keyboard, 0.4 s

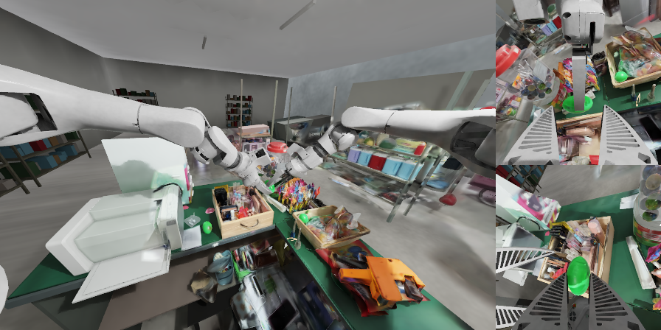R 127 350 550, -61 77 18, 73 46 50, 38. L 89 323 524, 53 66 53, 30 44 -84, 86. Base. Camera 566, 2 41 91, 100 -4 0

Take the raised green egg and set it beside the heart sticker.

R> x5 L> d16 f27 w23
